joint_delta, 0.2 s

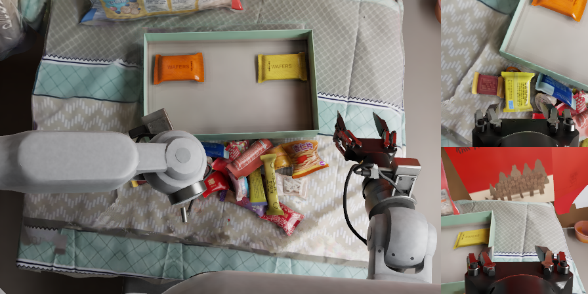R joints -88 86 38 106 7 -24 -12, 431 -233 112, 82 12 -56, 6 -99 -12, 69. L joints 7 -54 73 -107 -138 -22 -69, 309 105 56, 13 6 -99, 48 -88 1, 68. Camera 117 9 1176, 21 1 -98, 7 -100 0

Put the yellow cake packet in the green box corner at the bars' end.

R500500500500500500500499 L495496512509495498509499
